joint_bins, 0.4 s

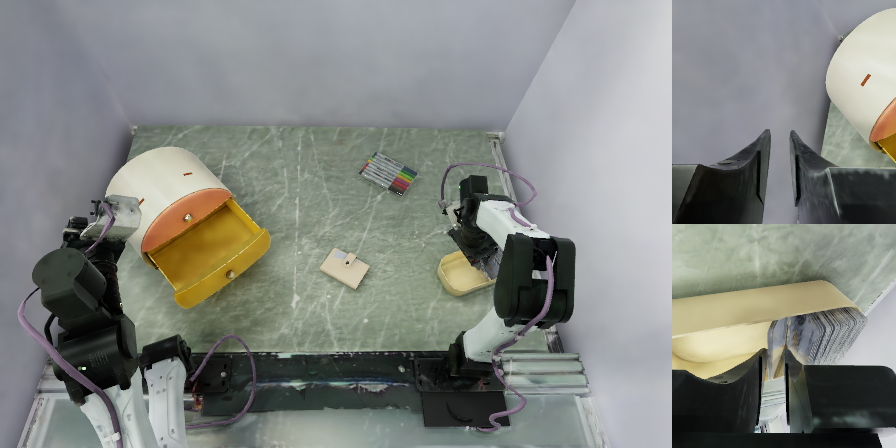R joints -5 94 56 -45 16 -30, 261 -390 48, 10 -29 -95, 39 -87 31, 16. L joints 20 24 59 -40 -5 40, 159 402 365, 90 42 -9, 27 -72 -64, 19. Camera -180 10 948, 52 -4 -85, -1 -100 4

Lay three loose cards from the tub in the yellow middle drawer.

127 128 128 128 129 129 0 128 128 128 128 128 128 57
